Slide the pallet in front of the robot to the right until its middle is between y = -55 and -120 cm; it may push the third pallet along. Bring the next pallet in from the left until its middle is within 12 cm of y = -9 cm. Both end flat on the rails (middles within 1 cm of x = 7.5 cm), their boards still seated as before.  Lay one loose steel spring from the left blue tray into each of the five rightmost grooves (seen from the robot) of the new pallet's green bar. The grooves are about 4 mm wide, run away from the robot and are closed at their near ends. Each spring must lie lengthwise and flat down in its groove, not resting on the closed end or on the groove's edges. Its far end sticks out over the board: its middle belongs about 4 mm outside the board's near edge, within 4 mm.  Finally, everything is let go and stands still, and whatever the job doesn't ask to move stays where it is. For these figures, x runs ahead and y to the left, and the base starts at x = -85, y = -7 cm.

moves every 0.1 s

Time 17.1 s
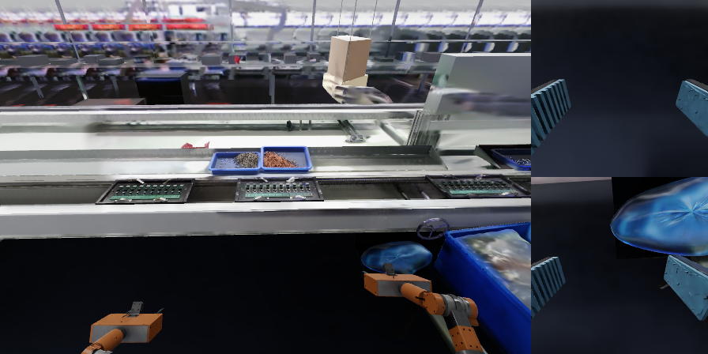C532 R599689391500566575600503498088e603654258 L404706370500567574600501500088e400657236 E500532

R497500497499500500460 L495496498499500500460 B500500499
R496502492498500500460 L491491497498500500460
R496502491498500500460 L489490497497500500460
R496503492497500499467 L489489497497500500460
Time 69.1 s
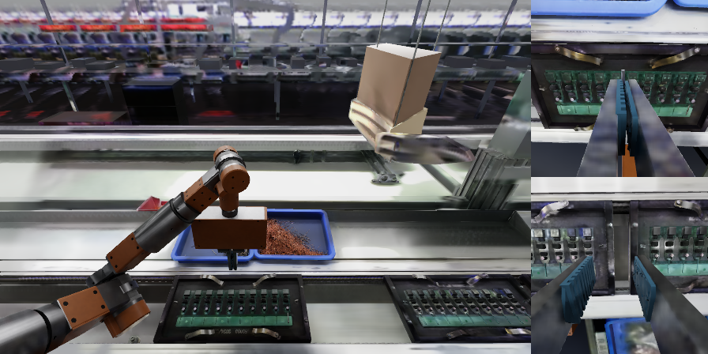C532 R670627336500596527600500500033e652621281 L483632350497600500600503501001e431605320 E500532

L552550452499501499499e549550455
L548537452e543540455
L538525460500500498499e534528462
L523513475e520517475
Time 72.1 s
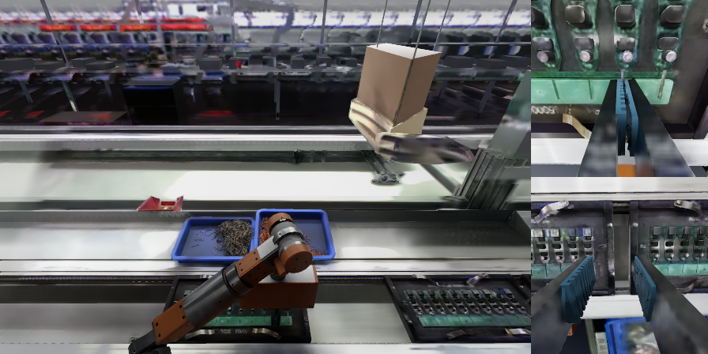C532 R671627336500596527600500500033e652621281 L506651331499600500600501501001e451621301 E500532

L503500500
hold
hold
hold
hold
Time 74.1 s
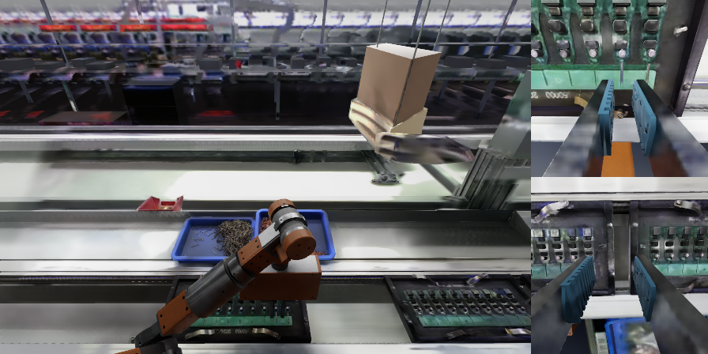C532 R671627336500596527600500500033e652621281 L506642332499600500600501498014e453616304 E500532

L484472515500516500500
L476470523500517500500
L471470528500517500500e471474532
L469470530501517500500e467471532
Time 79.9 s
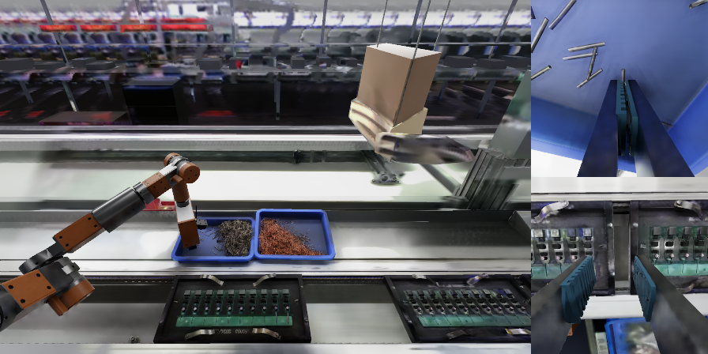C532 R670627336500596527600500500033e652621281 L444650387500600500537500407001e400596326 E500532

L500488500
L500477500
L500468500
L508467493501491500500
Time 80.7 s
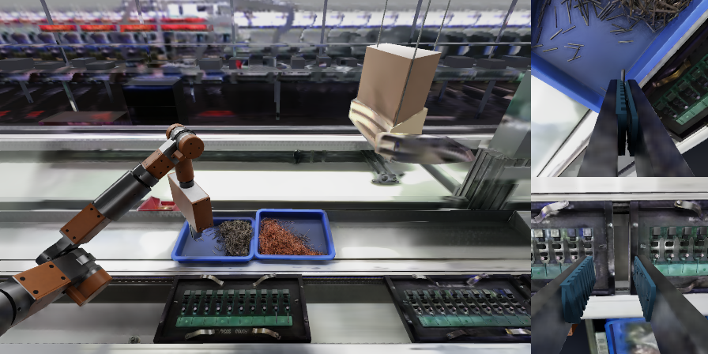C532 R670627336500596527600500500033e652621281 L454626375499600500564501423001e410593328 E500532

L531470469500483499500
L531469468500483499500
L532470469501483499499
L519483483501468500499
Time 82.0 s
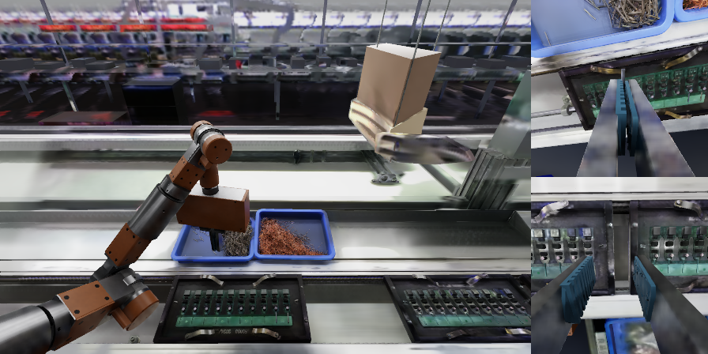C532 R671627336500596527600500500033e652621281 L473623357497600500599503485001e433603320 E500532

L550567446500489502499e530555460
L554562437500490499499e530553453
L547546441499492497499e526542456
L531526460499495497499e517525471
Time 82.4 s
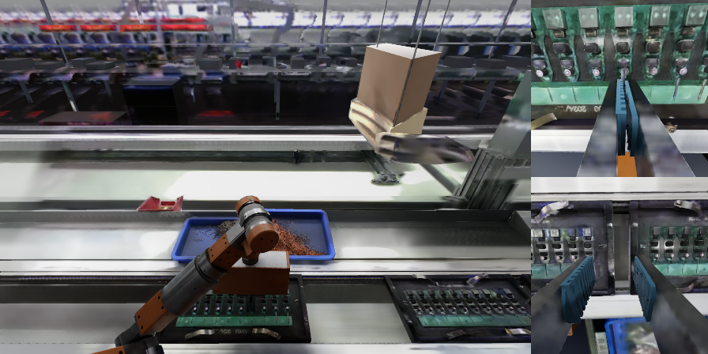C532 R671627336500596527600500500033e652621281 L493645334498600500600502500001e444622304 E500532

L512509483e506509488
L502502496
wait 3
L500502500
L501505500
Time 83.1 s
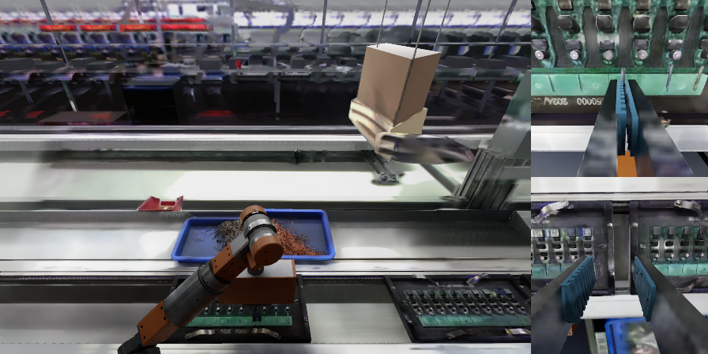C532 R671627336500596527600500500033e652621281 L495647331500600500600500501001e445624301 E500532

L502505500
L501503500
L501503500
L502503500
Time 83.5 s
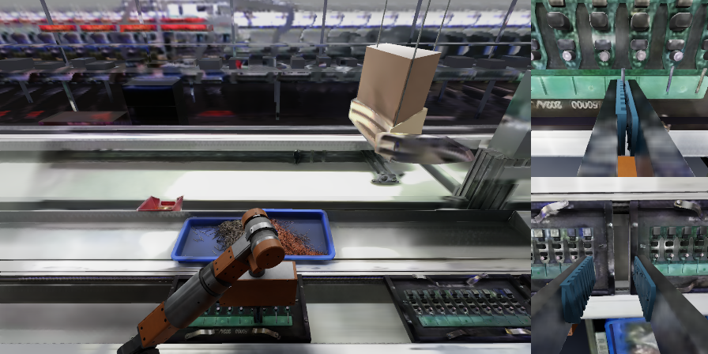C532 R671627336500596527600500500033e652621281 L496648331500600500600500501001e445625301 E500532

L503503500
L502503500
L502502499
L503502499
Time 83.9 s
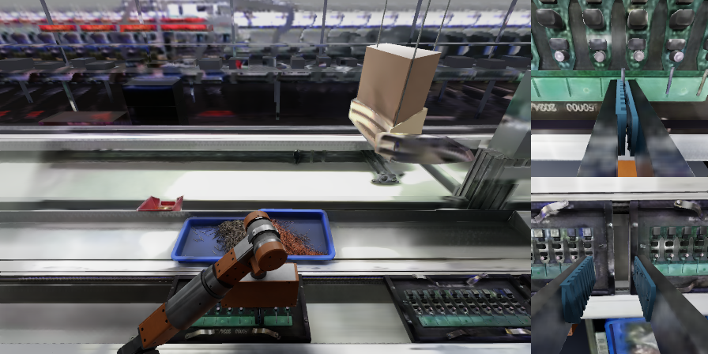C532 R671627336500596527600500500033e652621281 L497650331500600500600500501001e445625301 E500532

L504502500
L502501500
L502501500
L504501500
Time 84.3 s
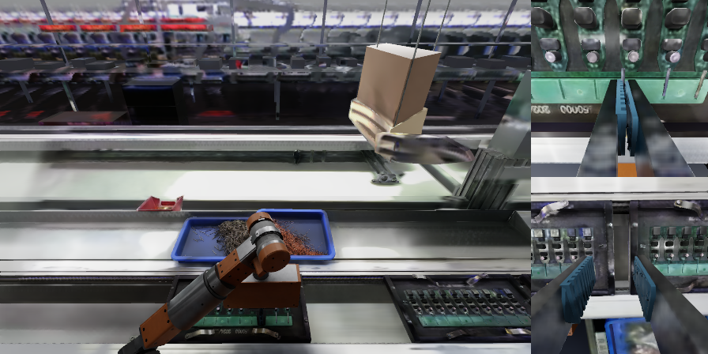C532 R671627336500596527600500500033e652621281 L498650331500600500600500501001e446625300 E500532

L504501500
L502500500
hold
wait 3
L502500500
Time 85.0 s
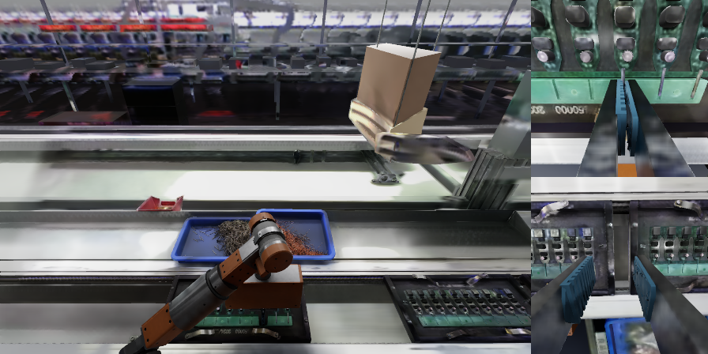C532 R671627336500596527600500500033e652621281 L499651331500600500600500501001e446625300 E500532

L503500500
hold
hold
hold
hold
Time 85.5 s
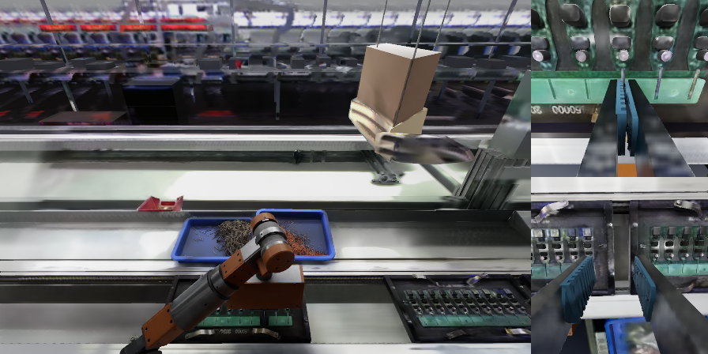C532 R671627336500596527600500500033e652621281 L500651331500600500600500501001e447624300 E500532

L500500500500500500514
L500500500500500500514
L500500500500500500507
hold
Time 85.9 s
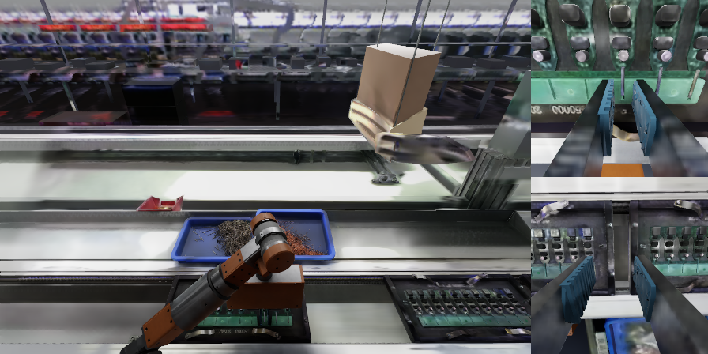C532 R671627336500596527600500500033e652621281 L500651331500600500600500501014e447624300 E500532

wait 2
L500489500
L500478500
L501485500
L501496500
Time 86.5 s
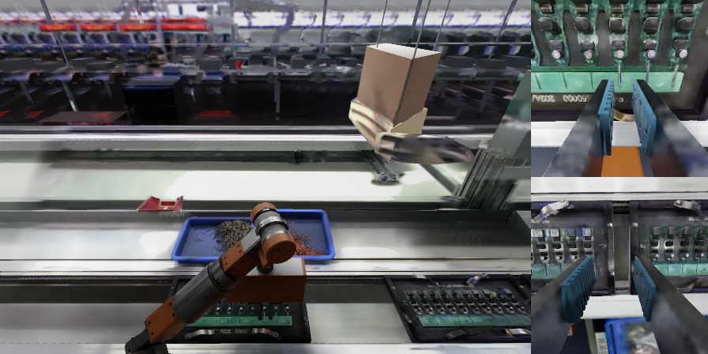C532 R671627336500596527600500500033e652621281 L500645331500600501600500501014e449622302 E500532

hold
hold
L500494500500500500495
L500488500500500500495
L495481508500498500500
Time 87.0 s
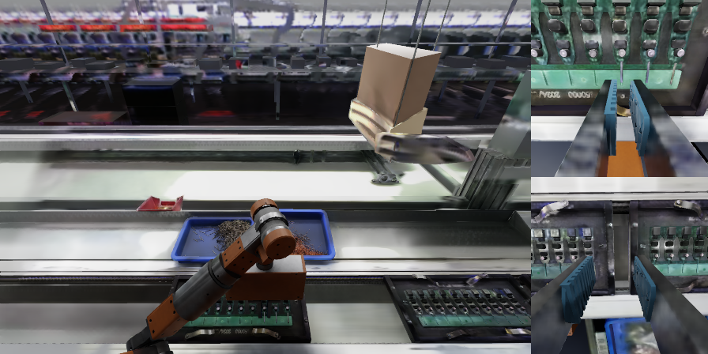C532 R671627336500596527600500500033e652621281 L499642332499600500600501502010e450620303 E500532

L489476515500496500500
L483474523500495500500
L479474528500495500500e484477525
L478474529501495500500e481476526
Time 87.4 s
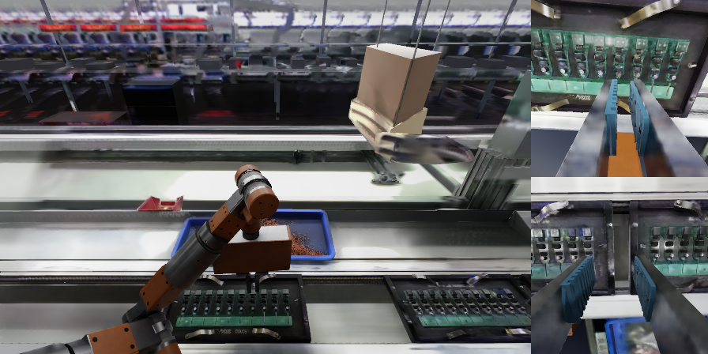C532 R671627336500596527600500500033e652621281 L492631341500600500600501509009e447611311 E500532

L476473530501495500500
L477474529500495500500
L477474529500495500500
L477473529501495500500
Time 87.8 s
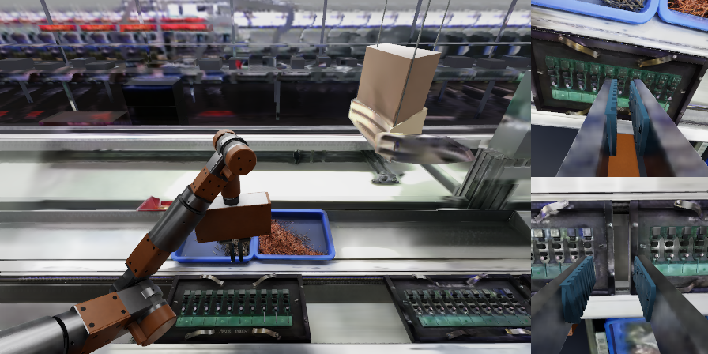C532 R671627336500596527600500500033e652621281 L482619354500600500599500517009e441602319 E500532

L477473529501495500500
L487485516500497500500
L497495504
hold
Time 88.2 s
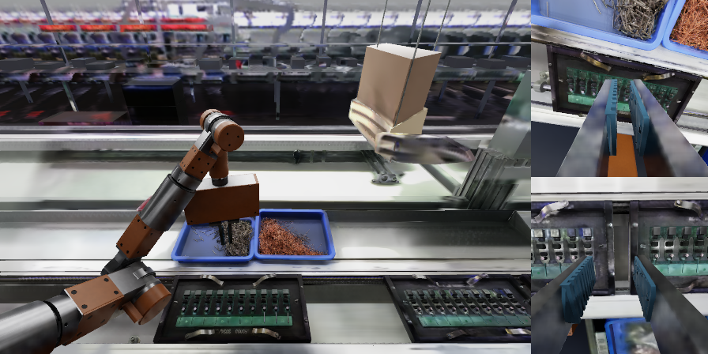C532 R671627336500596527600500500033e652621281 L477614360500600500598500521009e438596322 E500532

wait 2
L500503503e498499501
L500509512500497501500e491496504
L497518522499493502500e484491508
L491526531498490502500e476487511
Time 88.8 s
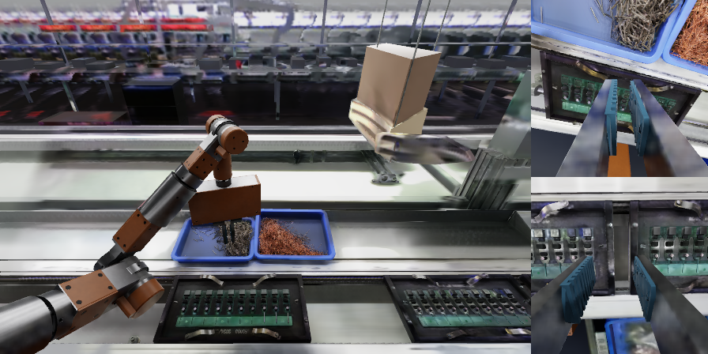C532 R671627336500596527600500500033e652621281 L477620366499600499596501527009e433593325 E500532

L483533539498487502500e471484513
L471537545498483502500e468481512
L460536548499479501500e466480512
L451533548501478501500e466480510
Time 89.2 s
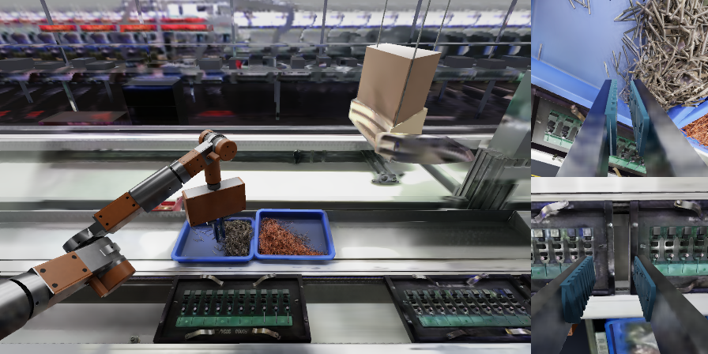C532 R671627336500596527600500500033e652621281 L464636386499600496586503552009e420586329 E500532

L446529545502478501500e469480508
L446523539502479500500e474482505
L454514530502484500500e480486503
L471507518502490500500e488492502
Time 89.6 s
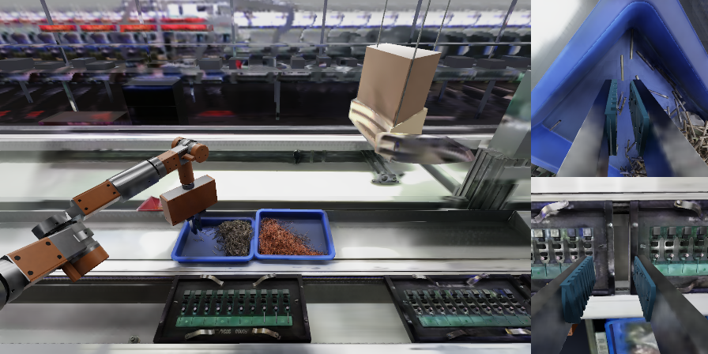C532 R671627336500596527600500500033e652621281 L443645401500600499568501573009e410579332 E500532

L489502506501496500500e495497501
L498500500
hold
hold
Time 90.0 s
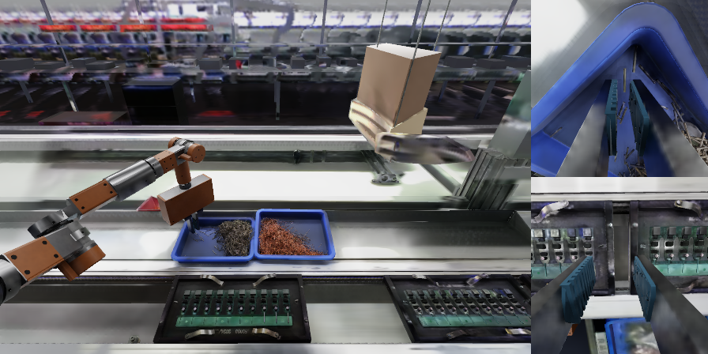C532 R671627336500596527600500500033e652621281 L442645402500600500567500574009e408579332 E500532

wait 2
L500502500
L500504500
L500504500
L500504499500499500500e506509498
L500504499e506510498
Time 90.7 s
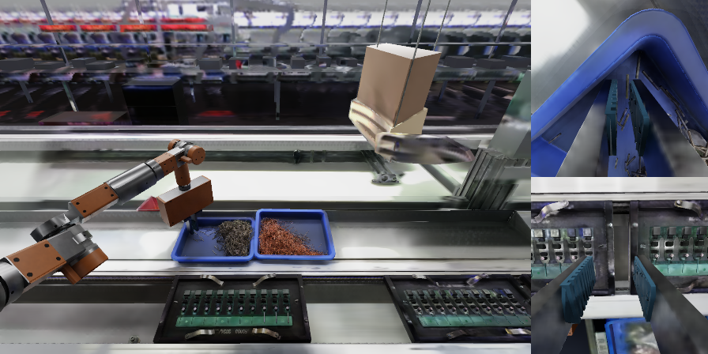C532 R671627336500596527600500500033e652621281 L441647402499600500566500575009e409581331 E500532

L502505499
L501503499
hold
hold
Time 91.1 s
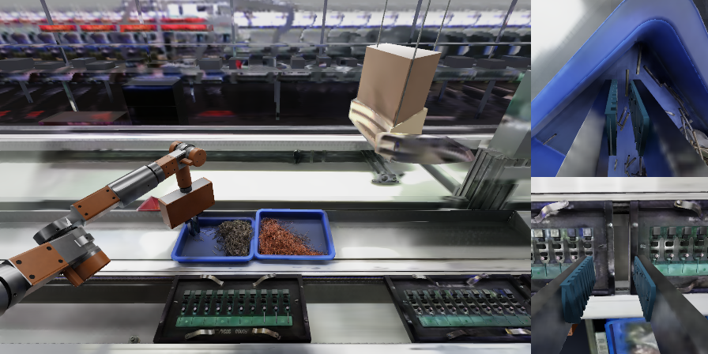C532 R671627336500596527600500500033e652621281 L442648401500600500566500575009e409582331 E500532

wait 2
L500501500
L501503501
L501504501
L501504500
L500503500
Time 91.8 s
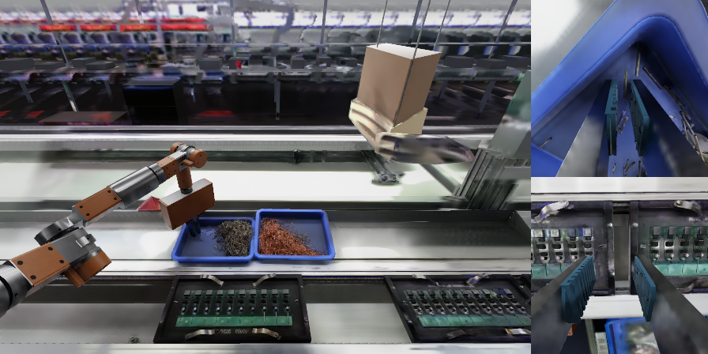C532 R671627336500596527600500500033e652621281 L442649402500600500566500575009e410583331 E500532

L500503500
L500503500e506506498
L500503500e506507498
L502504499
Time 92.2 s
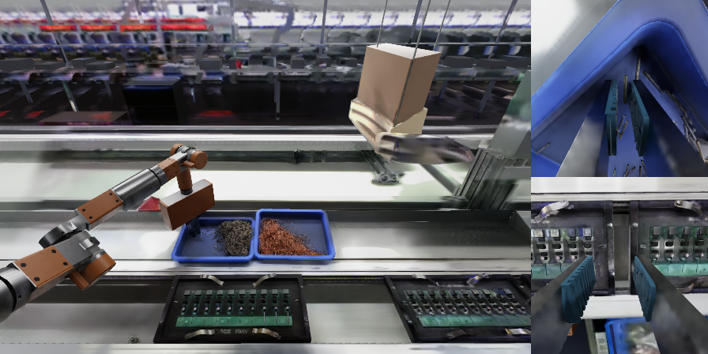C532 R671627336500596527600500500033e652621281 L442650402499600501566500575009e411584330 E500532

L500500500
L500500500
L500500500
hold
L500499500
hold
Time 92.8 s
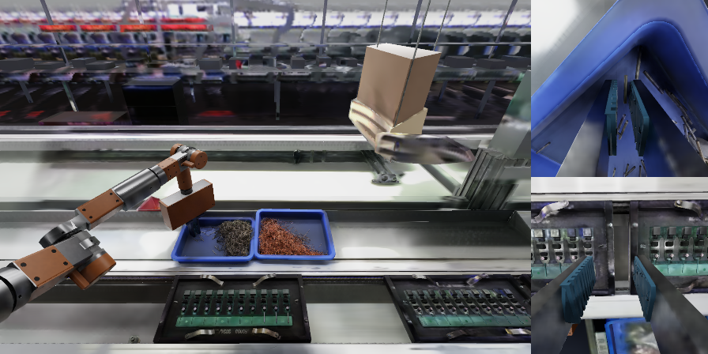C532 R671627336500596527600500500033e652621281 L442650402499600500566500575009e411584330 E500532

L500500500500500500491
L500500500500500500491
hold
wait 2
L500494500
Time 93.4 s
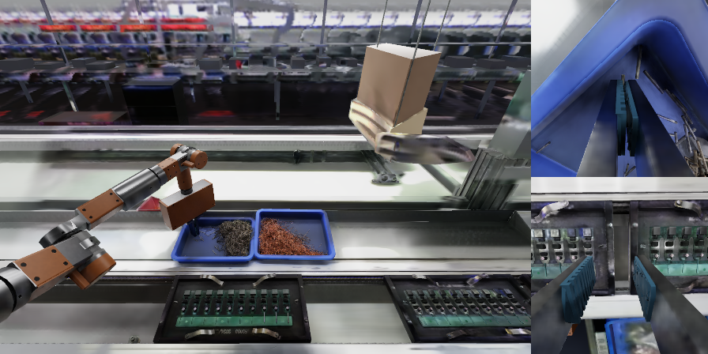C532 R671627336500596527600500500033e652621281 L442650402499600500566500575002e411584330 E500532

L500488500
L500477501
L500468501
L505468493501508500499
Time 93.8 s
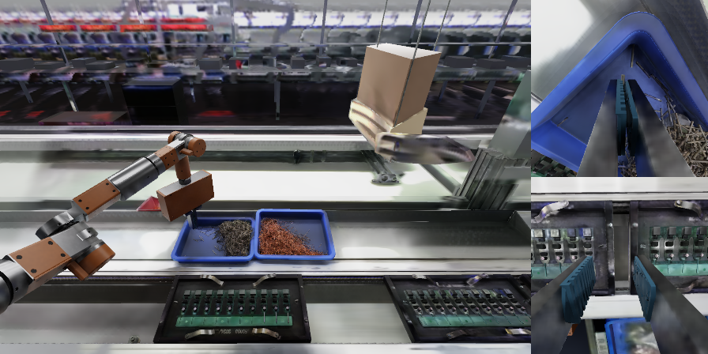C532 R671627336500596527600500500033e652621281 L443639401500600500568500573002e411580331 E500532

L510472484500517500499
L515475477500519500499e499511498
L519474472501518500499e502515497
L522476470500517499499
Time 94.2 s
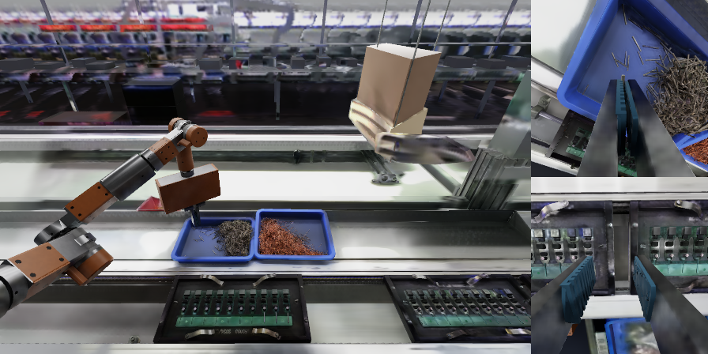C532 R671627336500596527600500500033e652621281 L450628390499600500585501552002e410583331 E500532

L521475470500518500499
L520474470501518500499
L520474470501518500499
L520475470500518500499e515503499
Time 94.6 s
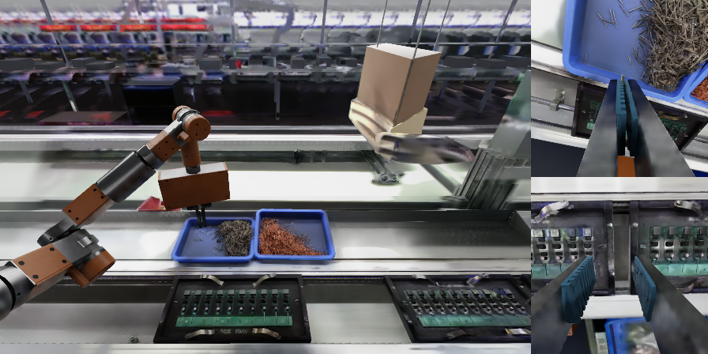C532 R671627336500596527600500500033e652621281 L458616377499600500596501527002e412584330 E500532

L520475470500518500499e520503498
L513486484500510499499
L504497497
hold
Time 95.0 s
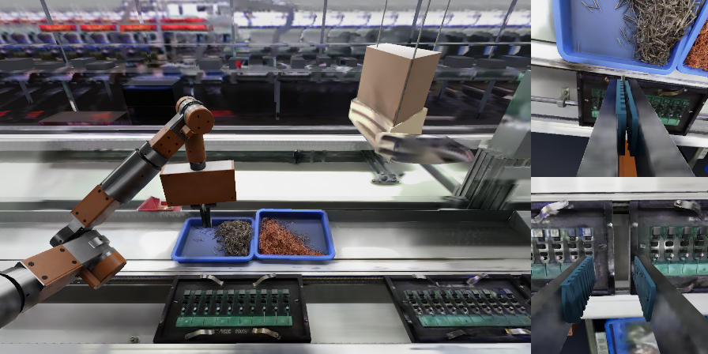C532 R671627336500596527600500500033e652621281 L463611371500600500599500514002e417585330 E500532

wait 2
L503507496500501501499e503507498
L512526485500503503499e513526492
L524547470500505504499e524547482
L533558455499507503499e532561471
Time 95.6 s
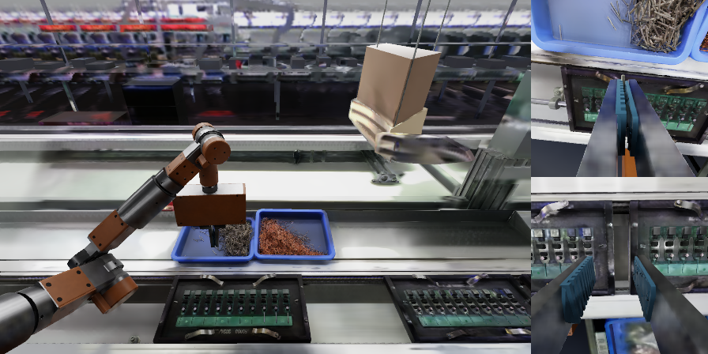C532 R671627336500596527600500500033e652621281 L470625362495600501599505509002e423598324 E500532

L538559444499507501499e536566460
L540551438499506498499e537563453
L536539439498504496499e534553452
L528526451499502495499e527539458
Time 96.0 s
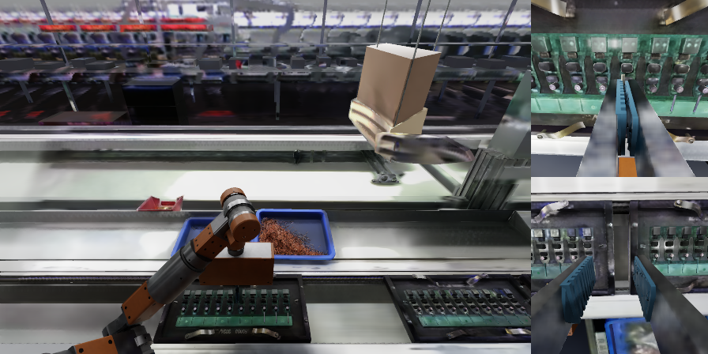C532 R671627336500596527600500500033e652621281 L485644338498600501600502502002e438621307 E500532

L517514469499501497499e516522473
L507506487e506508489
L501501498
hold
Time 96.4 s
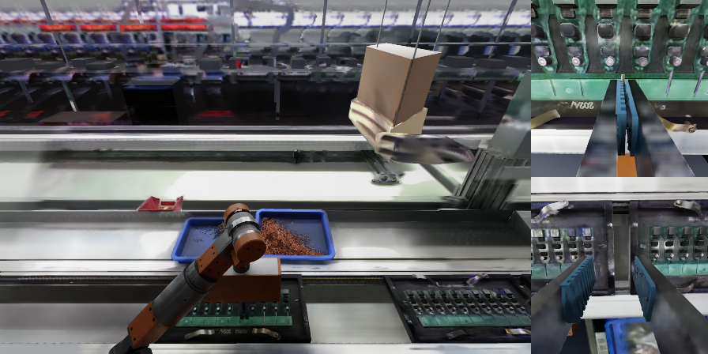C532 R671627336500596527600500500033e652621281 L488647333499600500600501501002e441626301 E500532

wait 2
L501502500
L502504499
L502505499
L501504500
L501503500
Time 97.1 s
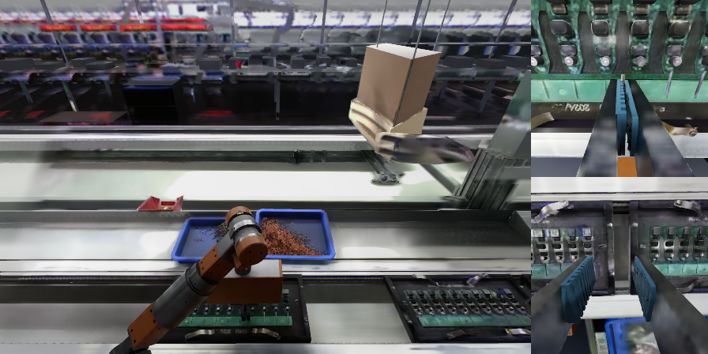C532 R671627336500596527600500500033e652621281 L489648332499600500600501501002e441627301 E500532

L502503500
L502503499
L501502500
L502502500
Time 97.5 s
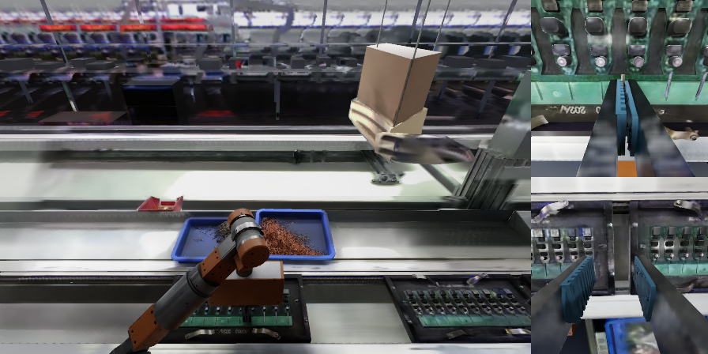C532 R671627336500596527600500500033e652621281 L490649332499600500600501501002e441627301 E500532

L504502500
L504502500
L502501500
L502501499
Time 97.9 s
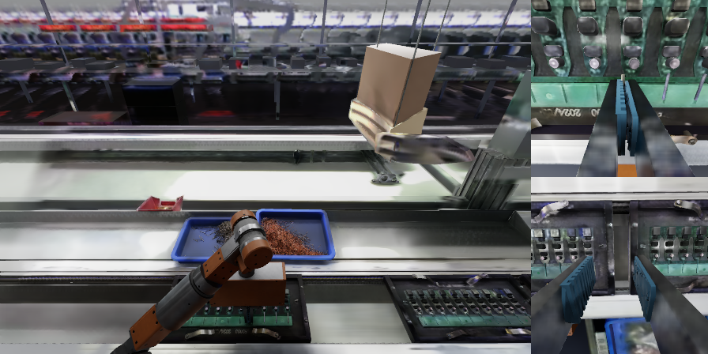C532 R671627336500596527600500500033e652621281 L491650332499600500600501501002e442627300 E500532

L503501499
L504501500
L503500500
hold
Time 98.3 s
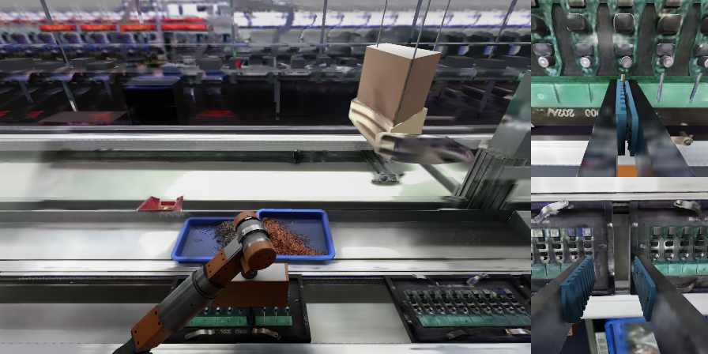C532 R671627336500596527600500500033e652621281 L492650332499600500600501501002e442627300 E500532

hold
hold
hold
L501500500
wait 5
L502500500
L502500500
hold
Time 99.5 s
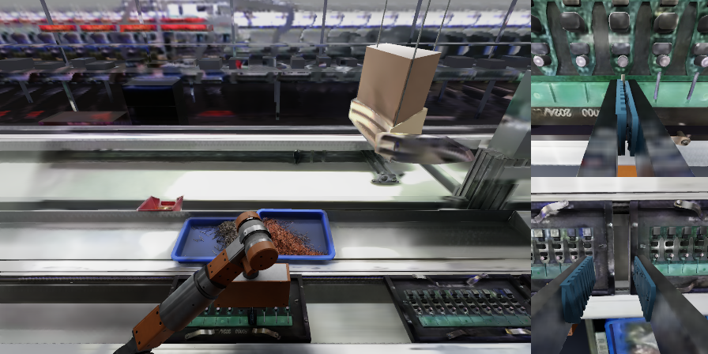C532 R671627336500596527600500500033e652621281 L493651332499600500600501501002e443627300 E500532

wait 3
L499500500
L497500500
L496500500
L496500500
L499500500
L502500500
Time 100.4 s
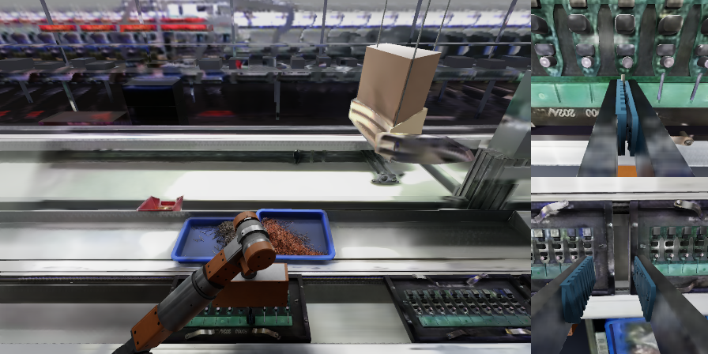C532 R671627336500596527600500500033e652621281 L492650332499600500600501501002e442627300 E500532

L503500500
L503500500
hold
hold
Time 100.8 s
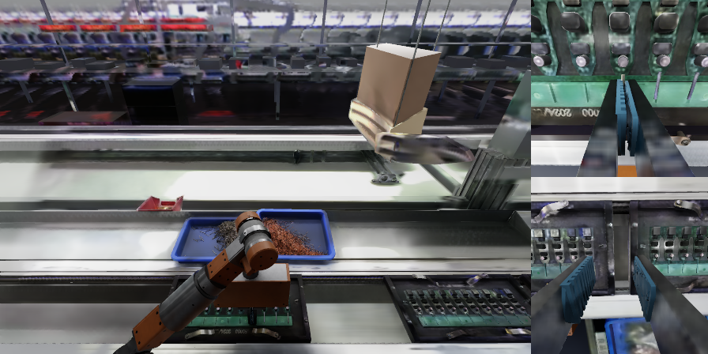C532 R671627336500596527600500500033e652621281 L493651332499600500600501501002e443627300 E500532

hold
hold
L500500500500500500514
L500500500500500500514
L500500500500500500507
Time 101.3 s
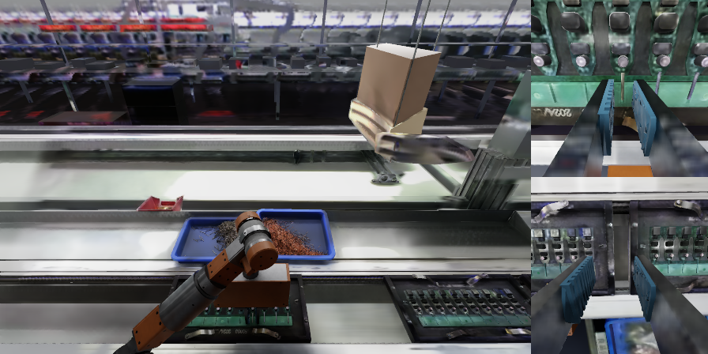C532 R671627336500596527600500500033e652621281 L493651332499600500600501501014e443626300 E500532

hold
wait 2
L500489500
L500478500
L501485501
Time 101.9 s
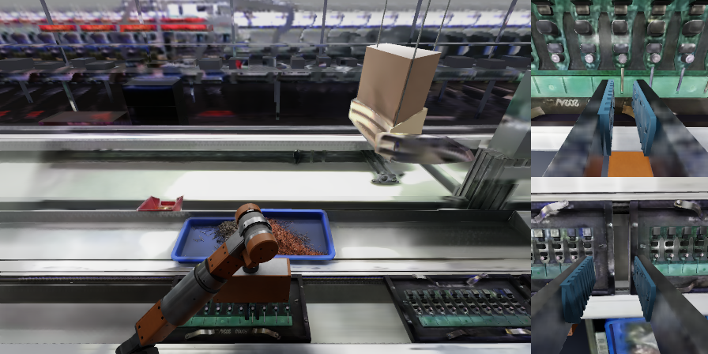C532 R671627336500596527600500500033e652621281 L493646332499600500600501501014e445624301 E500532

L501496501
hold
hold
L500494500500500500495
L500488500500500500495
